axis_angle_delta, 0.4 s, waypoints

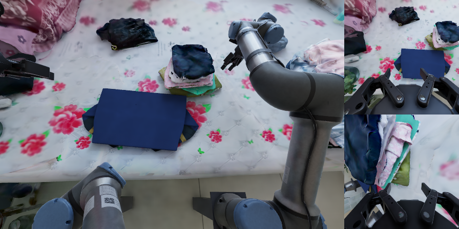R 747 -371 102, -26 44 -86, 44 -74 -51, 88. L 370 357 425, 48 -1 -88, -2 -100 1, 88. Camera 75 -22 762, 47 -3 -88, 0 -100 4

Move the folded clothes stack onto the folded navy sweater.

right position: 0.0 0.0 -0.1; rotation: 0.76 0.06 -0.65 0.1
left position: 15.2 -1.6 -3.4; rotation: -0.90 0.10 0.42 15.7
